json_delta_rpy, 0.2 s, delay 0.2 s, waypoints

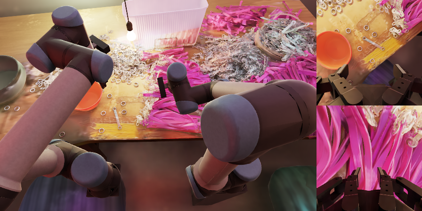R 397 -67 100, 29 -6 -96, 95 16 28, 32. L 331 272 315, -1 0 -100, -67 -74 1, 85. Camera -172 20 942, 51 0 -86, -3 -100 -2

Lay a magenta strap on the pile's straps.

{"right": {"position": {"x": 7.5, "y": -10.6, "z": -13.2}, "rotation": {"roll": -0.4, "pitch": 0.2, "yaw": 0.0}}}
